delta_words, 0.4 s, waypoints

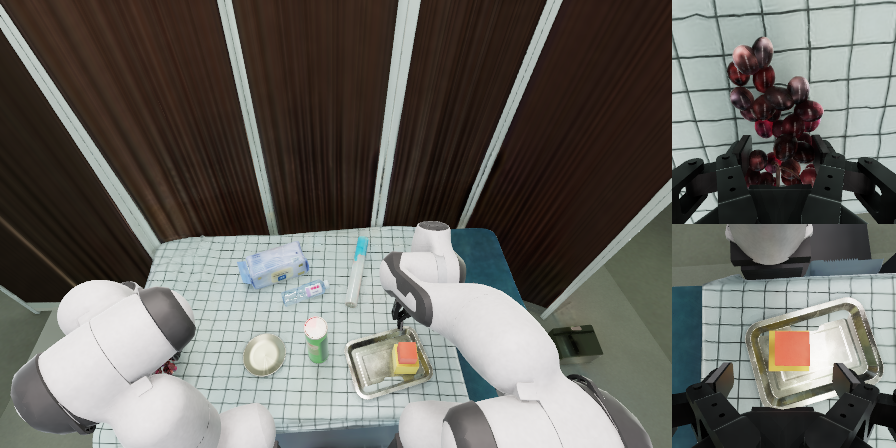R 223 921 407, 0 94 -34, -100 0 1, 85. L -521 1058 381, 0 99 -10, 99 -1 -10, 51. Camera 1139, 0 76 65, 100 0 0

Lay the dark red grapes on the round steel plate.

R right 0 open 1 L right 5 near 9 tipleft 1 open 1
